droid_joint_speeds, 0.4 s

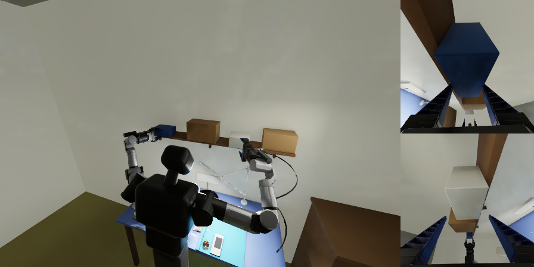R joints -8 -82 -42 -108 -112 40 -14, 475 -325 686, 90 44 0, -1 0 -100, 103. L joints -53 54 44 -84 75 81 27, 538 402 674, 92 -39 -1, 1 0 100, 67. Camera -552 -384 1150, 88 32 -35, 34 -94 0

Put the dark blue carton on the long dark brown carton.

[0.00, 0.00, 0.00, 0.00, 0.00, 0.00, 0.00, 0.00, -0.12, 0.09, -0.06, 0.08, -0.01, 0.01, -0.05, 0.49]
